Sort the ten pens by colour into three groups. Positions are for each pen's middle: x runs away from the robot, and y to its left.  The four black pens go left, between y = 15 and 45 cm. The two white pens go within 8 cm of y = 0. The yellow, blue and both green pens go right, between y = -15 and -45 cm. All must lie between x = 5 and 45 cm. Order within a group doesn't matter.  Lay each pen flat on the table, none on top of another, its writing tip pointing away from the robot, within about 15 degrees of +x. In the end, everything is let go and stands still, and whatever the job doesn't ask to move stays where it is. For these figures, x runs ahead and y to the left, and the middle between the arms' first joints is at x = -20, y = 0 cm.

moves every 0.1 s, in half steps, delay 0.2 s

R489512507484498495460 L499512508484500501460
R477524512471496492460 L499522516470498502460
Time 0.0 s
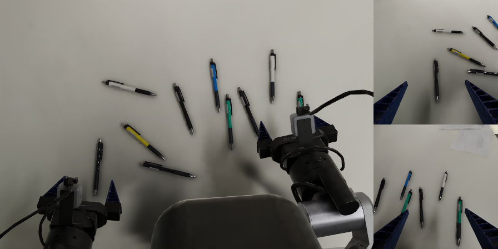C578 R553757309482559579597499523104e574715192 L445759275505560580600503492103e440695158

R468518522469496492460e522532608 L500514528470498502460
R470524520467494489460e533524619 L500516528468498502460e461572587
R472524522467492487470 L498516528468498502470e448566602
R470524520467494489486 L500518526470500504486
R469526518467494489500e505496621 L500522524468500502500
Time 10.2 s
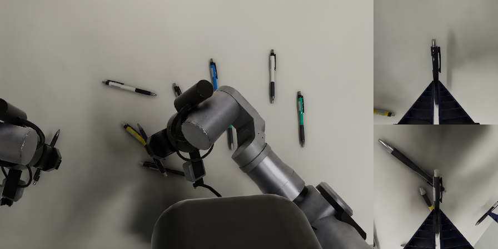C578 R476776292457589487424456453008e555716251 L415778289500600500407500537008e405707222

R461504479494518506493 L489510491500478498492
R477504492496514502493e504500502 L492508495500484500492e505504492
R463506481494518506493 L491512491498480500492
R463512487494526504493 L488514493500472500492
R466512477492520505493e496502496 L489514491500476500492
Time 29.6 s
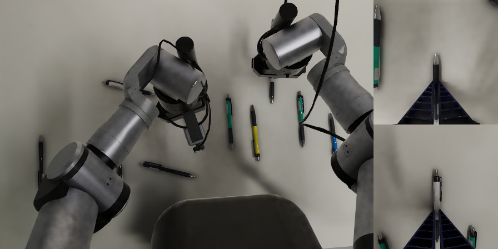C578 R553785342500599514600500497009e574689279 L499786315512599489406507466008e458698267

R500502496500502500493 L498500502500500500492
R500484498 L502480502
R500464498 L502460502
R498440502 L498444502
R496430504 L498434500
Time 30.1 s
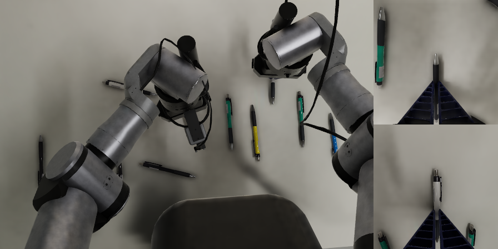C578 R553784341501599513600500497009e575689280 L499783315511599490406507466008e457698267

R494454506 L500458500
R494484504 L500488502
hold
L496500500
L496500500
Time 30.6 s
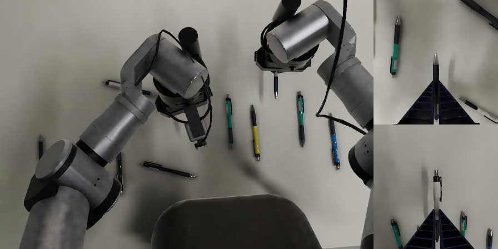C578 R553774341500599514600500497009e580685280 L499773315512599490406508466008e454697268

L496500500
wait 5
R502500500500536504493 L500500500504544494492
R502500500501572510493 L500500500511590491492
R500500500501582512493 L498500504513602491492
R498500500501582512493 L502498504513600489492
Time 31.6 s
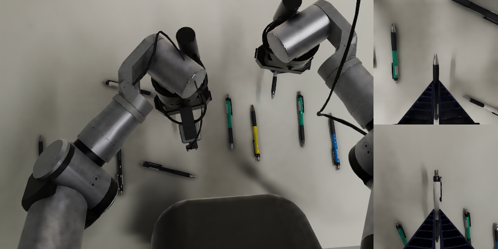C578 R553774341501599514597503477009e581686279 L499774315512599489401511489008e452697268

R498498502501580512493 L498500506513600489492
R498500500499580512493 L498500504513600489492
R500500502501582512493 L500498504513600489492
R498500502501582512493 L498500504513600491492
R496500500501580512493e500530480 L498500504513602491492
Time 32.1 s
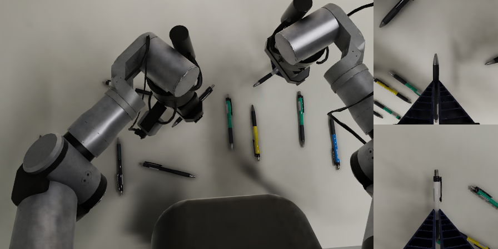C578 R553774341501599514551511415009e583689277 L499773315512599489438517576008e449694270

R498500500501580512493e498532478 L500500504513602489492
R475500480499562510493 L476500496510572495492
R463500465496542504493 L453500486508542501492
R449500458496534504493 L444502476506538502492
R455500460496536502493 L448502474506540502492
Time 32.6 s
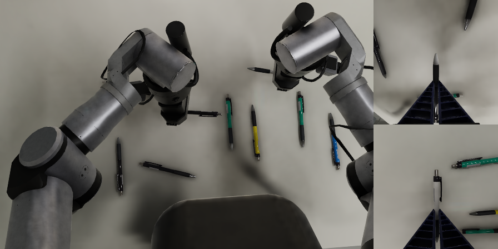C578 R551774339502599513485513402009e583695272 L496773315510599490514509599008e447691272

R455500460496536502493 L450502476506540502492
R453500460498536502493 L450502474506538502492
R453502460496536502493 L450504474506538502492
R453502458496536504493 L448504474506540502492
R455502460496536504493 L448504476506538502492
